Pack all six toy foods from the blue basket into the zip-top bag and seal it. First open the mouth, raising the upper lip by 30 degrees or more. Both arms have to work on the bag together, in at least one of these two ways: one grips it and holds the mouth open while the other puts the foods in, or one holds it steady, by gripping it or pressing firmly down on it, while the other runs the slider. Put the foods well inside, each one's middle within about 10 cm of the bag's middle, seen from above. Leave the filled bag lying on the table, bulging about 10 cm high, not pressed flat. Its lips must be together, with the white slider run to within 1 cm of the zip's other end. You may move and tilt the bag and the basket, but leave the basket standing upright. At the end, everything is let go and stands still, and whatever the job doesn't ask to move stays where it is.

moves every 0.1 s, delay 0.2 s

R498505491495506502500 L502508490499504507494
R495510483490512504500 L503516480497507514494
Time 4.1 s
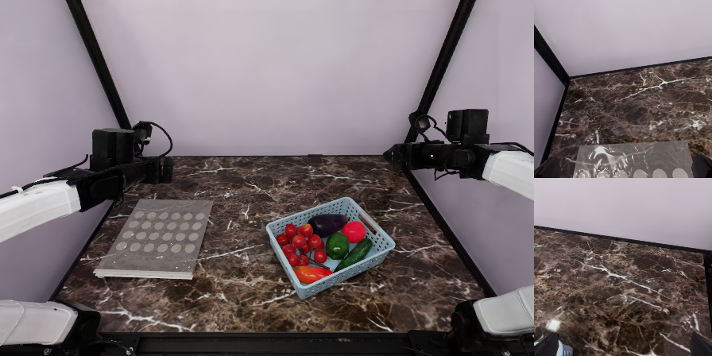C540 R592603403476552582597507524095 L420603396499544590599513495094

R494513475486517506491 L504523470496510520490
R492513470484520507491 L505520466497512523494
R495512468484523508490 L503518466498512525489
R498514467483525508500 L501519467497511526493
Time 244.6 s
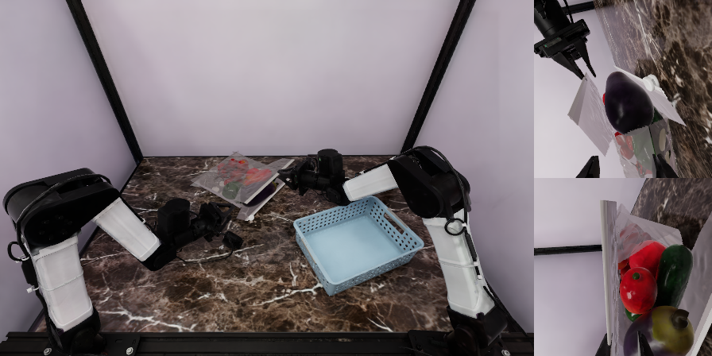C540 R508636422420524555520597486018 L472641385565526572468595495036

L502456508514499489500
L502460507513500490500
L503464506511500492500
L503469504509500493500
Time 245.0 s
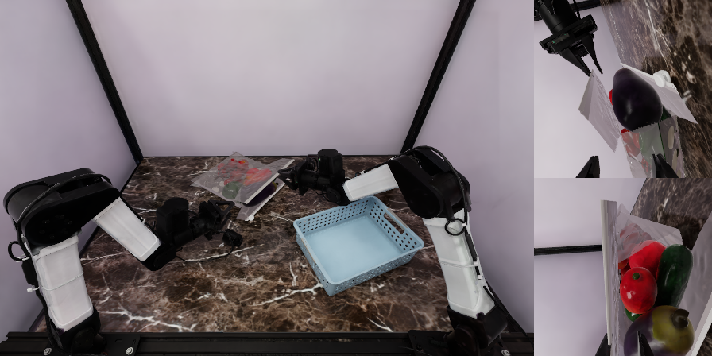C540 R508636422420524555520597486018 L472637386565520573471596499036

L503475503507500495500
L503480502506500496500
L502488502504500497500
L501496500
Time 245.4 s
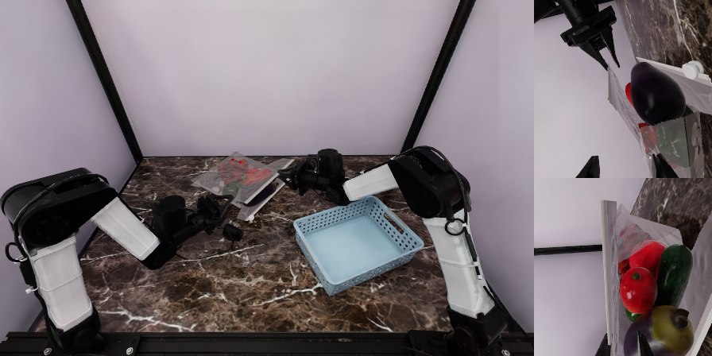C540 R508636422420524555520597486018 L472631387566512574477597505036

L501502499
L501504499
L501505499
L501505499
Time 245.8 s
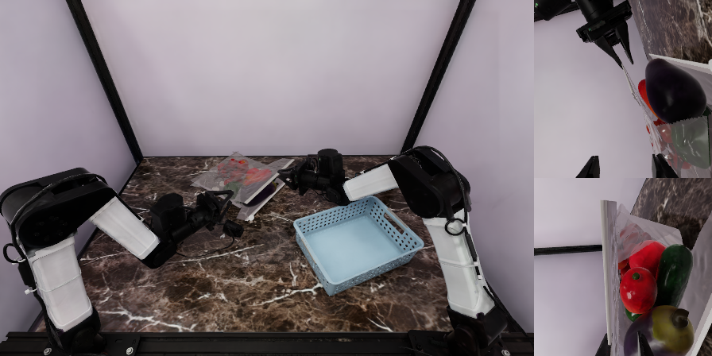C540 R508636422420524555519597486018 L472628387566508575478597508036

L500505500
L500505500
L500505500
L501505499
L500505500
L500505500
L499504500
L502507499494500496500
L503510499490500490500
L504513499486499485500
L505512499485499482500
L506505499487499480500
L507500498488499479500
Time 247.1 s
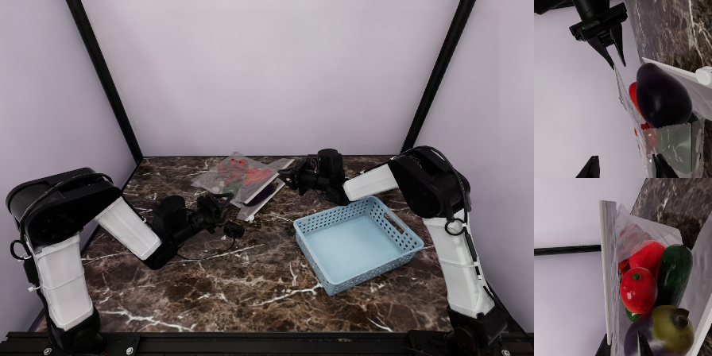C540 R508636422420524555519597486018 L473634387566513574488599493036

L506496499492499483500
L506496499492499483500
L506497499491499482500
L506497499493499484500
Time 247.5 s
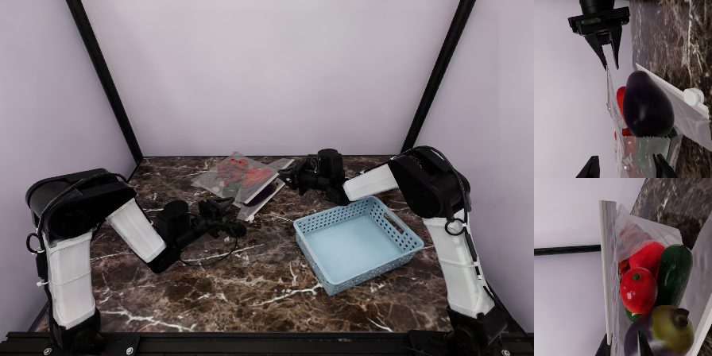C540 R508636422420524555519597486018 L474636387566511574503598482036

L504496498495499489500
L503493499499500493500
L502491499501500495500
L502491500502500496500
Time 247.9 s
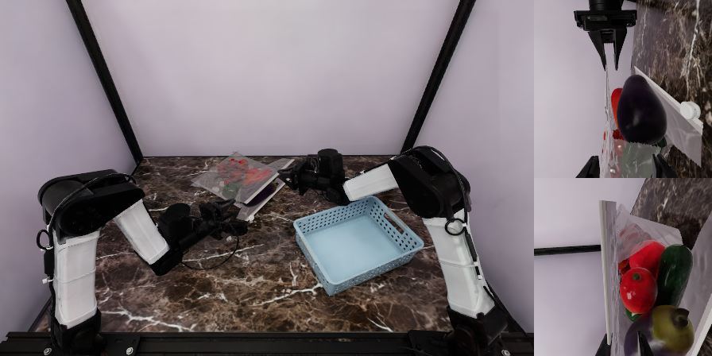C540 R508636422420524555519597486018 L475638387566511574512596476036

L502492500502500497500
L502494499
L502496499
L501498499
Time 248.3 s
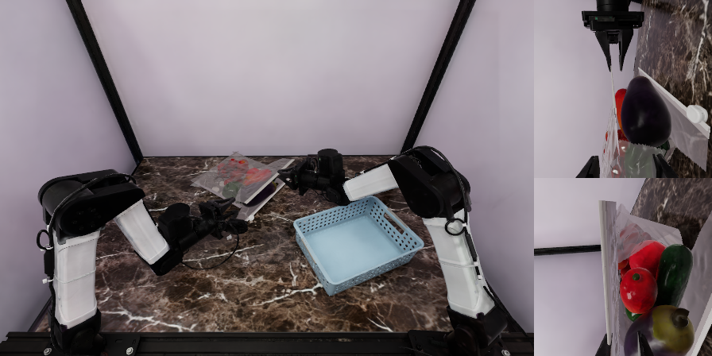C540 R508636422420524555519597486018 L475636387566508574514596477036

hold
hold
hold
L504500505501500499500
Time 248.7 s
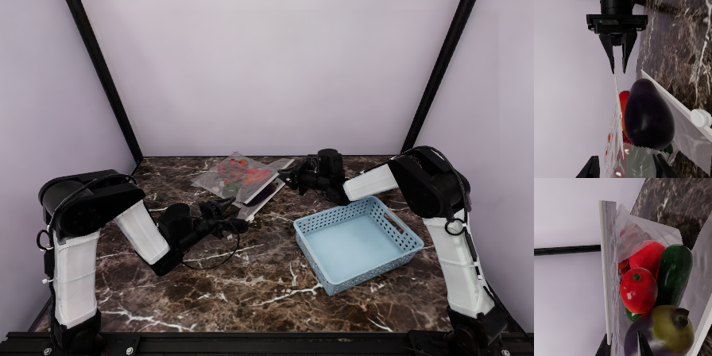C540 R508636422420524555519597486018 L475635387566507574515596477036

L509499510
L513499515502500498500
L514501516502500499500
L509504510
L508504508500501500500
L507503507
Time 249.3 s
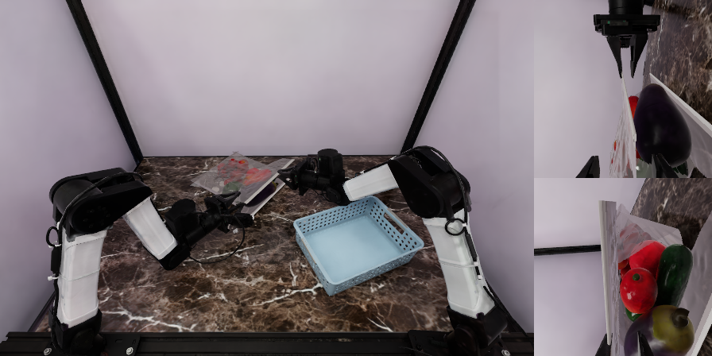C540 R508636422420524555519597486018 L480634392567503575518597481036

L508503508500501500500
L506506506
L505508505499500501500
L506509505
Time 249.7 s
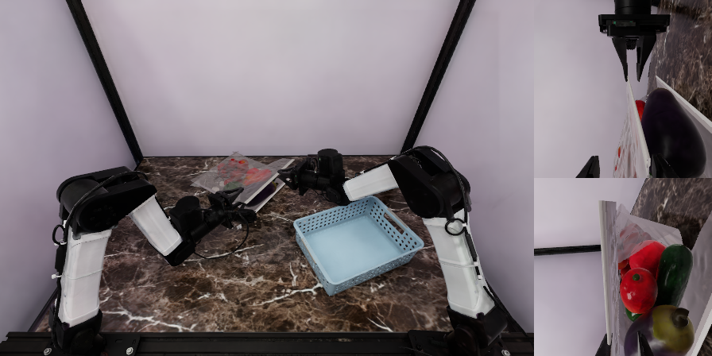C540 R508636422420524555519597486018 L482632394566500575519597483036

L507507506
L507506506499501500500
L504507504499501501464
L502509502498501501464
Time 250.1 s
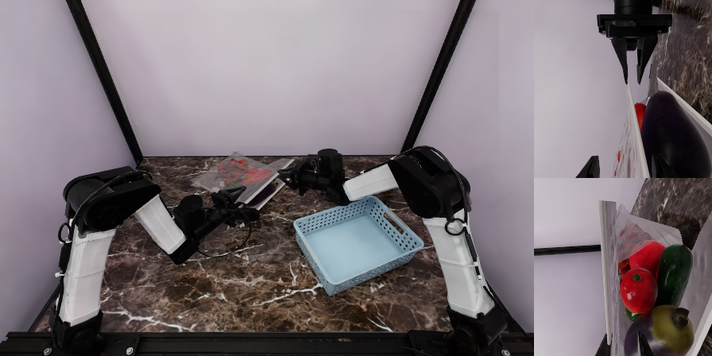C540 R508636422420524555519597486018 L484632396567499574520597484029

L501508500498500502480
L500503500
L500502501
L501503500
